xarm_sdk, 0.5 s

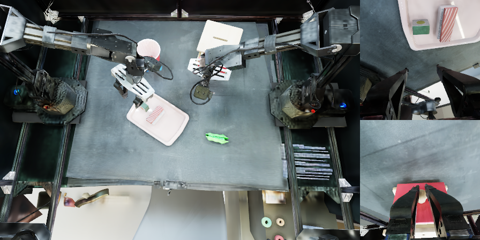R 109 -125 57, 25 -7 -97, 30 95 0, 8. L -40 158 132, -21 16 -96, -63 -78 1, 47. Camera -318 -24 836, 29 1 -96, 2 -100 -1
right.set_servo_cartesian([108.8, -124.7, 56.9, 179.7, 15.0, 162.5])
right.set_gripper_position(117)
left.set_servo_cartesian([-39.8, 157.5, 132.2, 179.5, 15.4, -38.9])
left.set_gripper_position(682)

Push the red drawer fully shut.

right.set_servo_cartesian([147.5, -137.9, 52.7, 180.2, 15.4, 163.4])
right.set_gripper_position(99)
left.set_servo_cartesian([-39.9, 157.7, 132.0, 179.5, 15.5, -38.9])
left.set_gripper_position(667)
